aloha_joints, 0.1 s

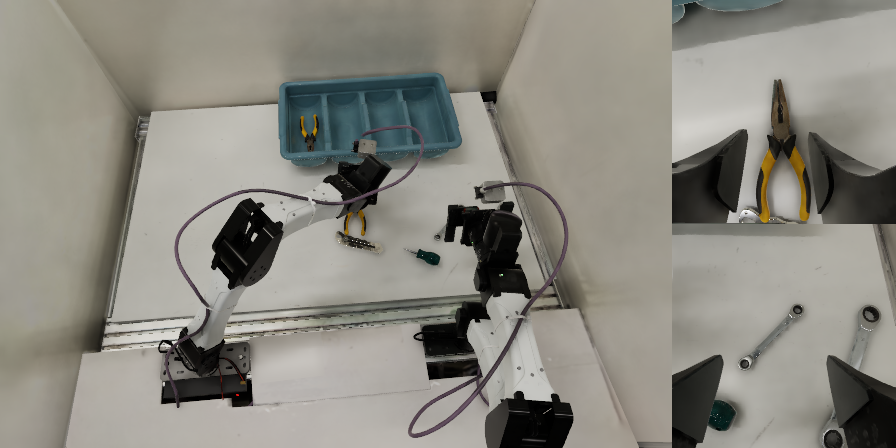R joints -9 30 19 -12 -3 -6, 252 -338 147, 91 -8 -39, -6 -100 7, 85. L joints -52 129 101 -22 -30 -29, 401 -87 79, 74 -12 -66, -18 -98 -3, 53. Camera -179 10 979, 47 -3 -88, -9 -100 -1
[-0.899, 2.260, 1.770, -0.389, -0.530, -0.513, 0.63, -0.157, 0.524, 0.327, -0.208, -0.056, -0.102, 1.00]

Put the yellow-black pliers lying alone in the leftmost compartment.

[-0.915, 2.249, 1.755, -0.400, -0.570, -0.577, 0.63, -0.157, 0.524, 0.327, -0.208, -0.056, -0.102, 1.00]
